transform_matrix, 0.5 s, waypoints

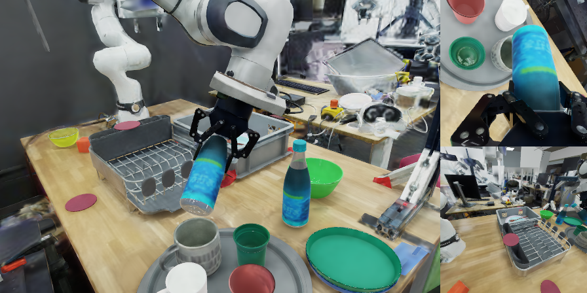R 526 -57 223, -48 7 -87, -67 61 42, 65. Camera 236 -520 515, 51 75 -42, 81 -58 -6
matrix: -0.560 -0.674 -0.481 0.526 -0.792 0.606 0.074 -0.057 0.242 0.423 -0.873 0.223; gripper: 0.065

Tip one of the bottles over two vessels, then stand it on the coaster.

matrix: -0.406 -0.644 -0.648 0.470 -0.756 0.635 -0.158 -0.095 0.514 0.425 -0.745 0.196; gripper: 0.024
